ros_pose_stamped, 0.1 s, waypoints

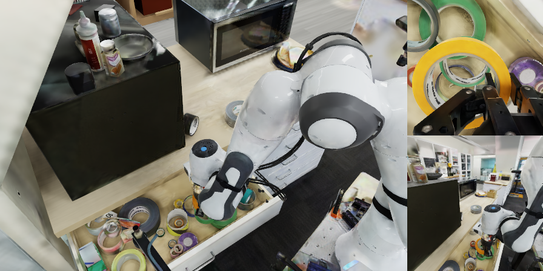R 449 188 -14, 1 -1 -100, -50 87 -1, 18. Camera 85 558 935, 48 -48 -74, -71 -71 0
pose: {position: {x: 0.4491, y: 0.1877, z: -0.0144}, orientation: {x: -0.260, y: 0.966, z: -0.005, w: 0.002}}
gripper: {position: 0.0182}

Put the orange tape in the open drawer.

pose: {position: {x: 0.4501, y: 0.1931, z: -0.0255}, orientation: {x: -0.253, y: 0.968, z: -0.001, w: 0.000}}
gripper: {position: 0.0002}
